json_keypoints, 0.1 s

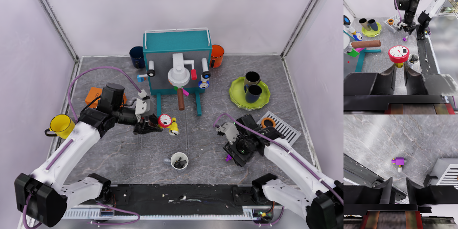R 136 -238 63, 17 18 -97, 72 -70 0, 42. L 198 75 234, 1 -94 -33, -100 0 -1, 20. Camera -162 11 952, 49 3 -87, 1 -100 -2
{"right": {"points": [115.2, -259.6, 179.2, 113.6, -216.1, 63.1, 158.1, -259.3, 62.9]}, "left": {"points": [197.2, 187.7, 274.3, 178.3, 74.5, 234.2, 218.0, 74.6, 234.7]}}

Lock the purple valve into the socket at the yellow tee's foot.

{"right": {"points": [117.6, -258.9, 173.7, 121.5, -219.2, 57.9, 156.2, -252.8, 57.7]}, "left": {"points": [197.2, 187.7, 274.3, 188.2, 74.6, 234.2, 208.2, 74.6, 234.5]}}
